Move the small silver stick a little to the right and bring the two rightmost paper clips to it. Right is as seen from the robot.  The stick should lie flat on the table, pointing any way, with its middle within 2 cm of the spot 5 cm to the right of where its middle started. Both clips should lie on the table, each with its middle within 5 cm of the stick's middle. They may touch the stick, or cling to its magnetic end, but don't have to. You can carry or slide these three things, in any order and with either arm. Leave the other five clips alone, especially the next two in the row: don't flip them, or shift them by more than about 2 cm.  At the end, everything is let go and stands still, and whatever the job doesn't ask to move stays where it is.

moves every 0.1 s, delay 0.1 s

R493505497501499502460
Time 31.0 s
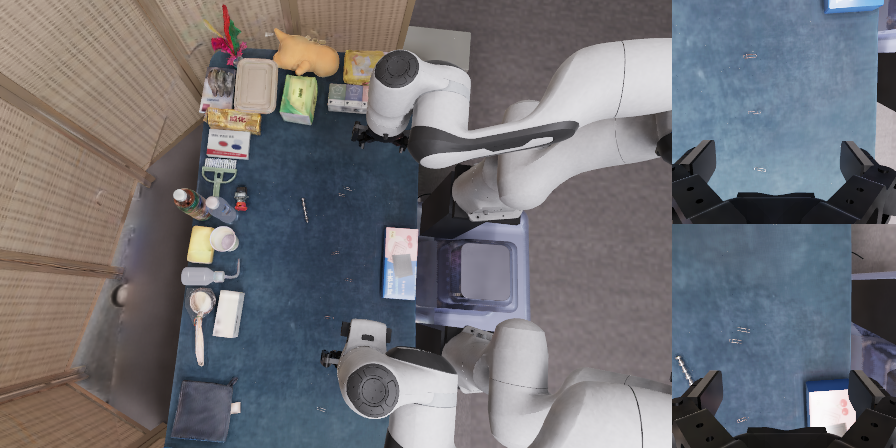C579 R525731344503600499599496489085e640644332 L510727221497600499599503487085e629644208

R487509495501498504460
R473521488501496503460
R463534482501494501467
R451550476500493499482
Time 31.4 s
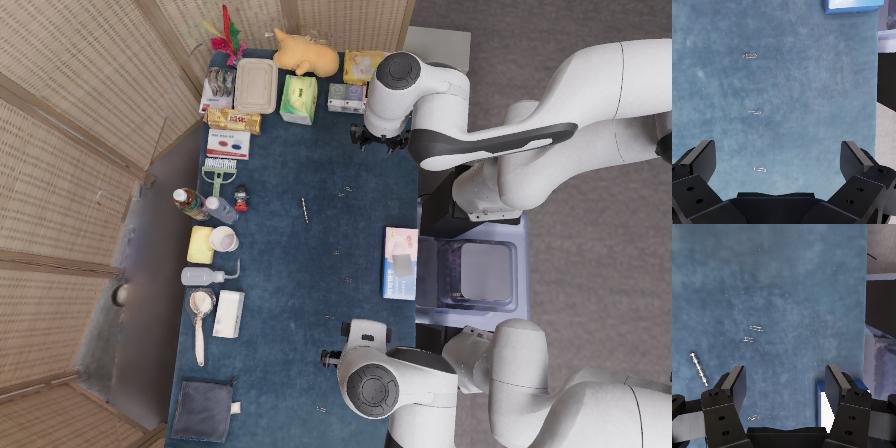C579 R521731343498600500600502491049e638643332 L510727221497600499599503487085e629644208

R442561472499493497492
R436567470499493496500
R432568469498494495500
R431569469498494495500
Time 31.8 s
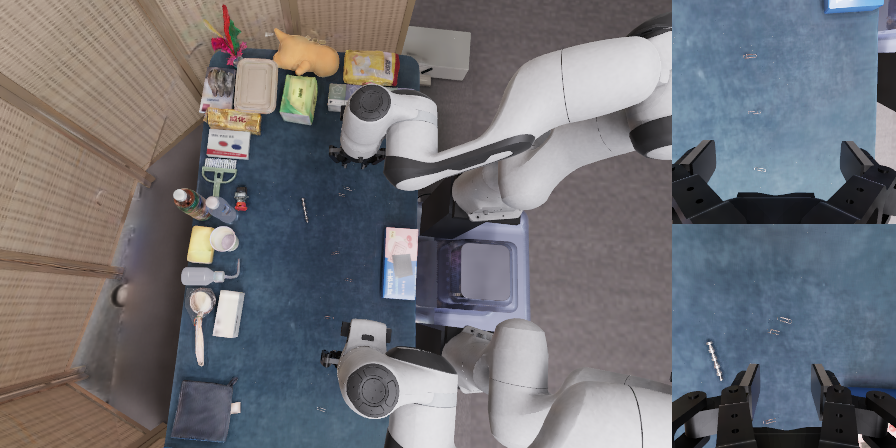C579 R506745336496600502600504499036e620638334 L510727221497600499599503487085e629644208

R432570470498495495500
R437571472499495496500
R441572474499495497500
R449569479500494497500
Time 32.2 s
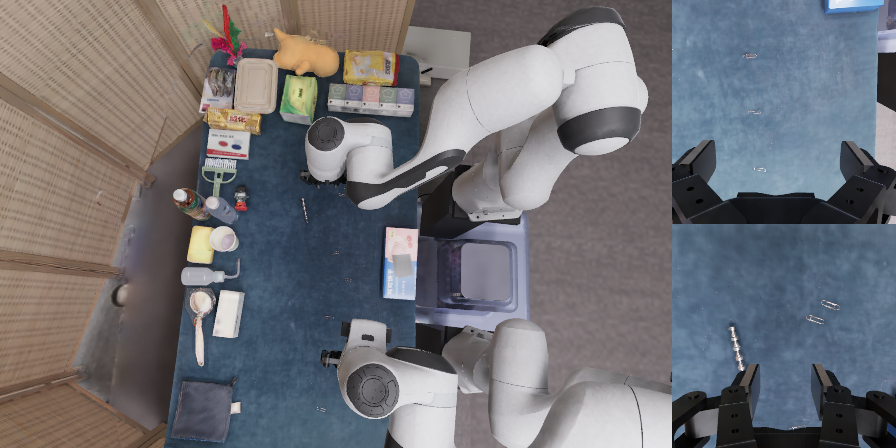C579 R487766327498600499600502506036e588639335 L510727221497600499599503487085e629644208

R456566482501494498500
R465560487501493498500
R471555489501493499500
R479548492501493499500
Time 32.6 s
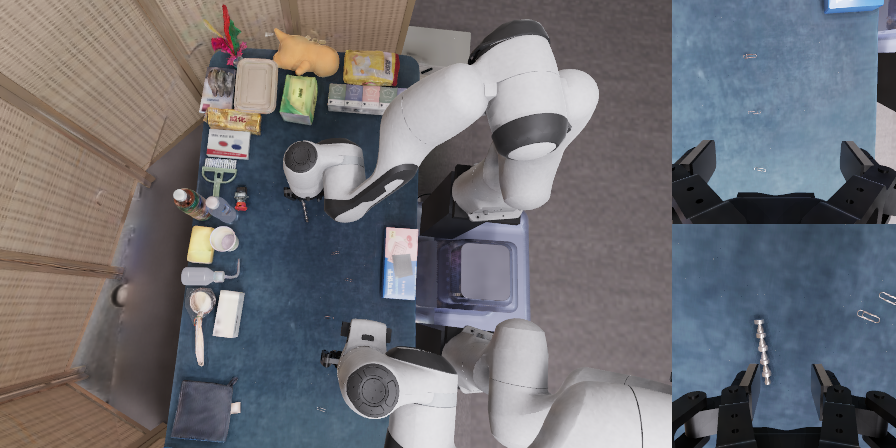C579 R478781323499600499599501512036e569645334 L510727221497600499599503487085e629644208

R484542494501493499500
R489533496501494499500
R492526498501495500500
R494519499501496500500
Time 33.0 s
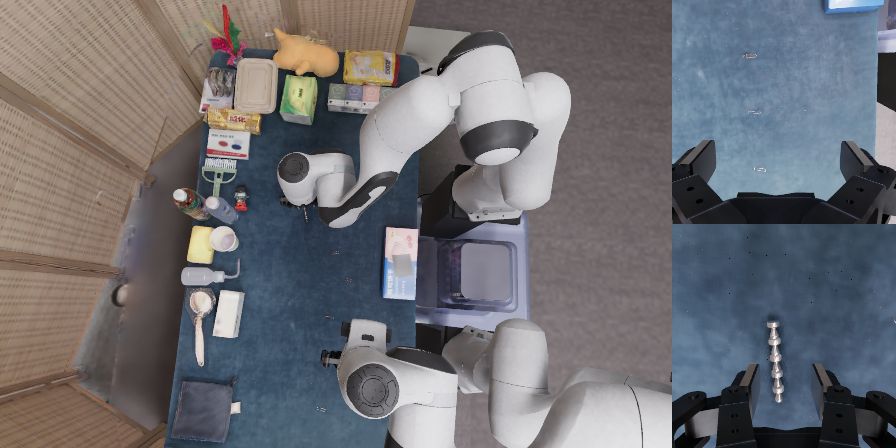C579 R475792321500600499599500516036e559650334 L510727221497600499599503487085e629644208

R495515499501497500500
R496511500
R496508500
R496507500
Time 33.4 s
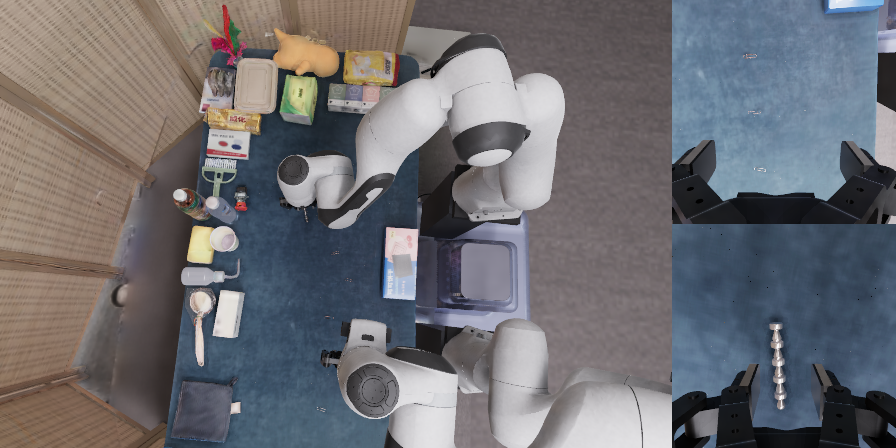C579 R474795321500600499599500517036e557652334 L510727221497600499599503487085e629644208

R497507500
R497508500
R497507500
R498506500
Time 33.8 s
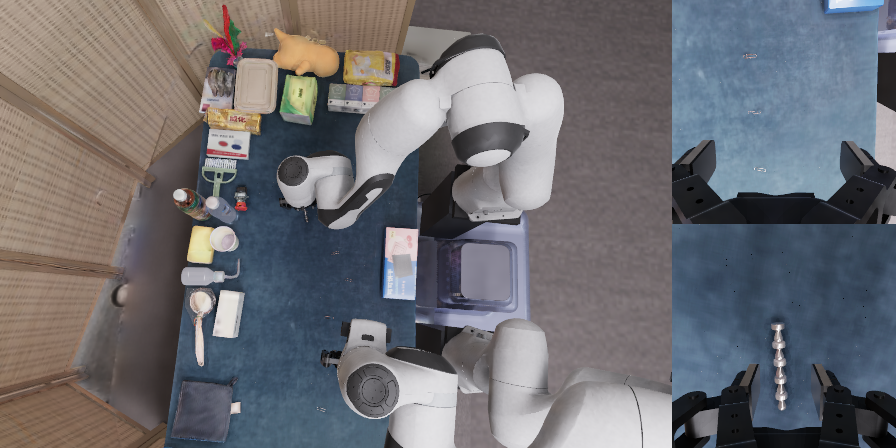C579 R474796321500600500598500519036e556652334 L510727221497600499599503487085e629644208

R498504501
R499501501
hold
R500498501
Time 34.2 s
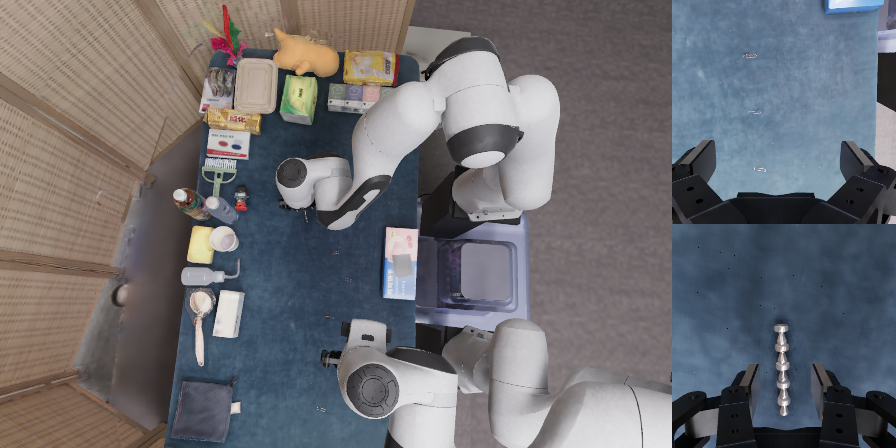C579 R473797321500600500598500519036e555654334 L510727221497600499599503487085e629644208

R501498500
R501498500
R501498500
R501498500
R501498500
R501498500
R501498500
R501503497500498500500
R501507494500497500500
R501507494500497500500
R501510495
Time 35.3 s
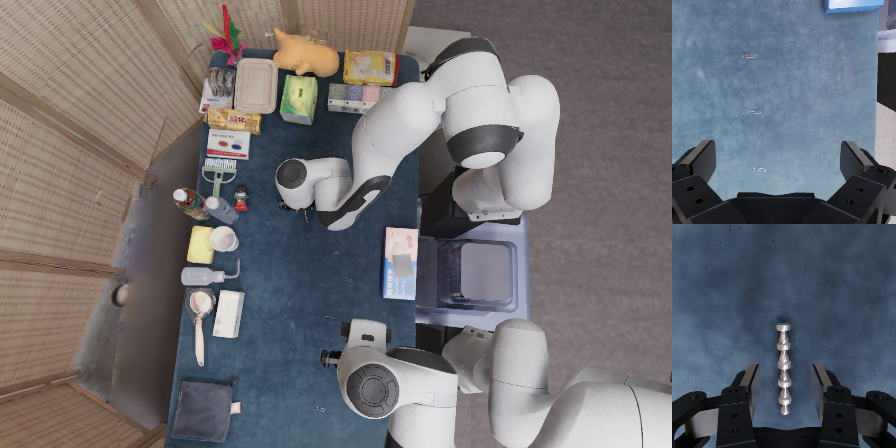C579 R473797320500600500598500521036e555654334 L510727221497600499599503487085e629644208

R500513497
R500515499
R500515500
R500514500
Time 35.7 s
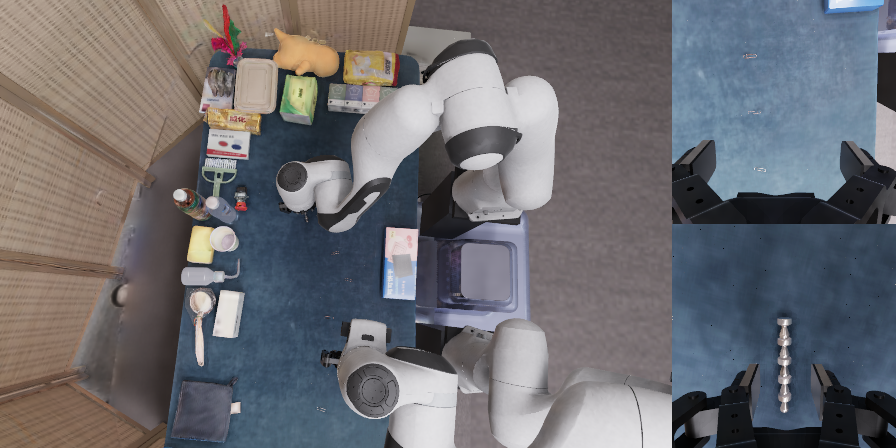C579 R473799319500600500598500522036e554654333 L510727221497600499599503487085e629644208

R499512500
R499511500
R498510499
R498510499
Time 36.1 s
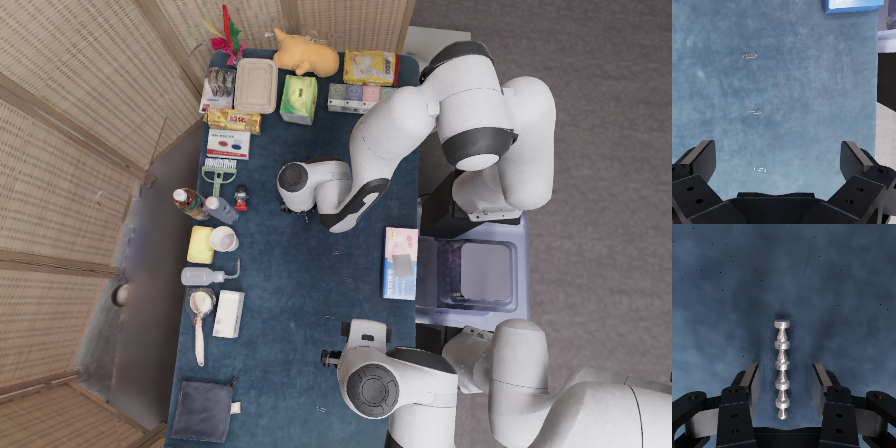C579 R474800319500600500598500522036e553655333 L510727221497600499599503487085e629644208

R498510499
R498509499
R498508500
R498507500
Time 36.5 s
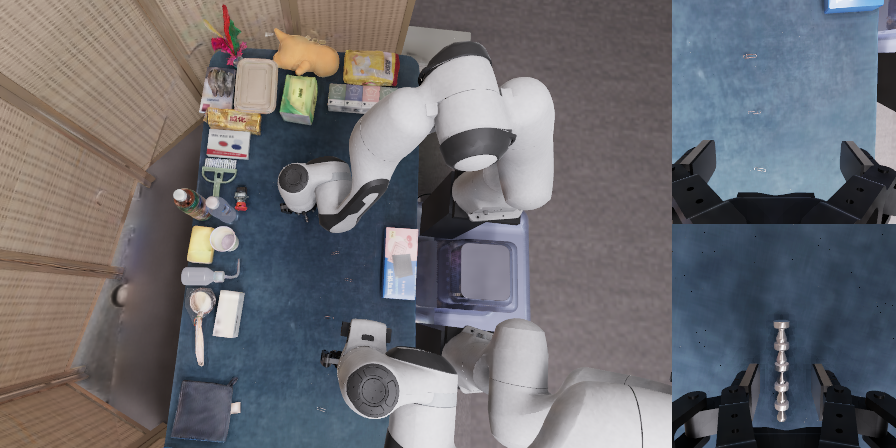C579 R474801319500600500597500522036e552656333 L510727221497600499599503487085e629644208

R497506500
R498506499500500500492
R498505499500500500492
R498503499500500500484
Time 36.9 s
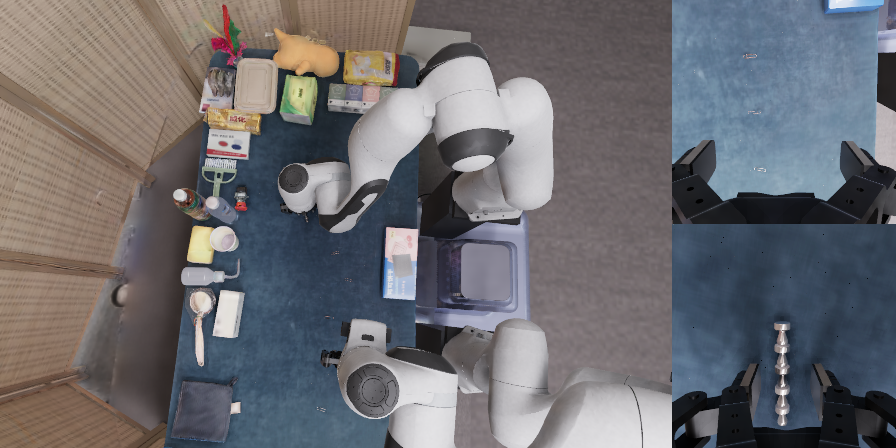C579 R473803319500600500597500523028e551656333 L510727221497600499599503487085e629644208

R499501500500500500492
R499499500500501500485
R501500500500501500493
R501500500500501500480
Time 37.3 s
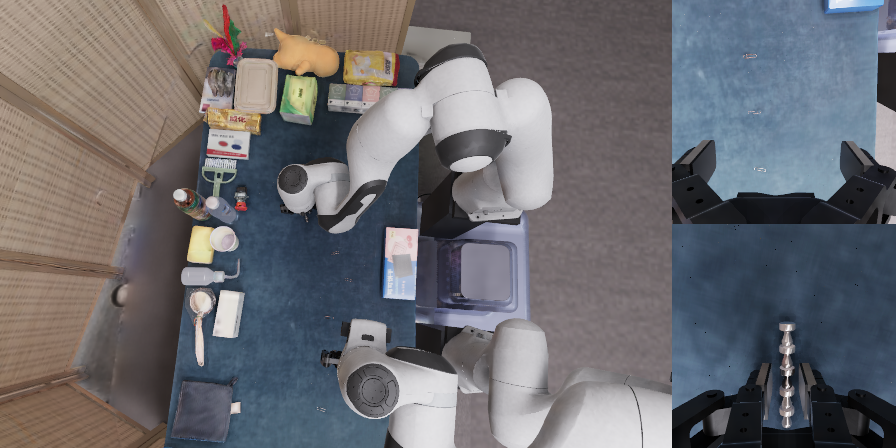C579 R473803319500600500597500523013e551657333 L510727221497600499599503487085e629644208

R501500500500501500487
R501500500500501500488
R502500500500501500489
R502500500500501500489
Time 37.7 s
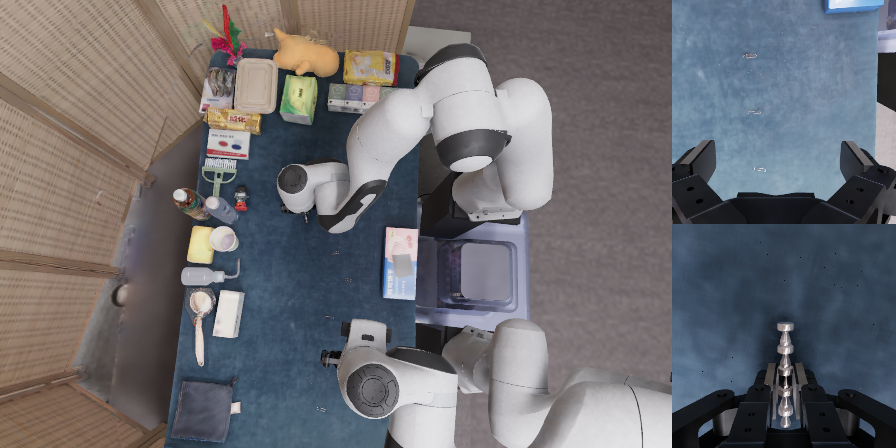C579 R473803319500600500597500523011e551657333 L510727221497600499599503487085e629644208

R502500500500500500489
hold
R502496500
R502491500
R502486503
R502481506
R503479514
R503476521
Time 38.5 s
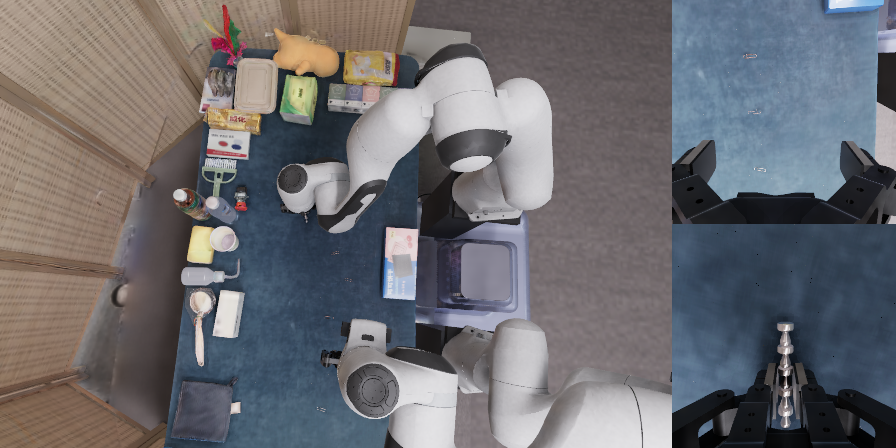C579 R472802320499600500598501522011e551657334 L510727221497600499599503487085e629644208

R505478527
R508481529
R510484523
R511488519
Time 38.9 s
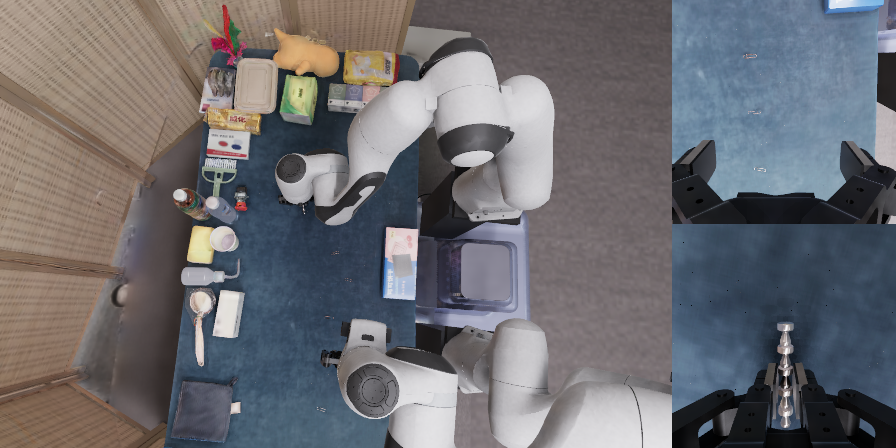C579 R471800326498600501598501521011e552656335 L510727221497600499599503487085e629644208

R512490515
R511490511
R510493508
R509495506
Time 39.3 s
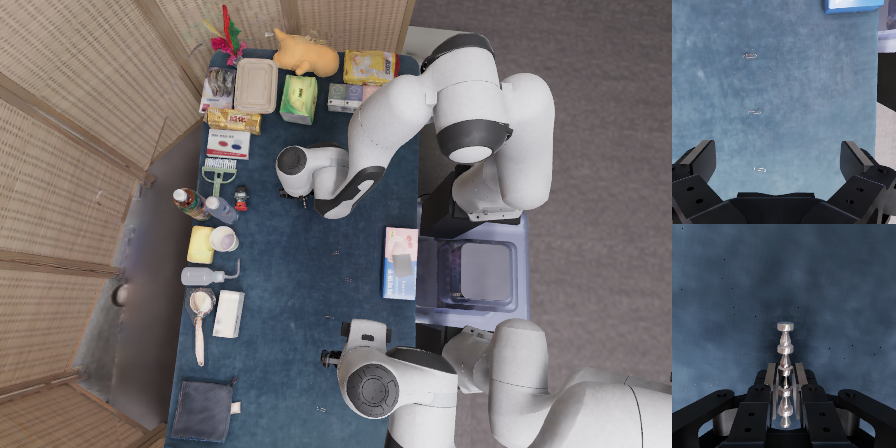C579 R472801330499600501598501520011e552656337 L510727221497600499599503487085e629644208

R508495504
R507497503
R506499502
R506502502
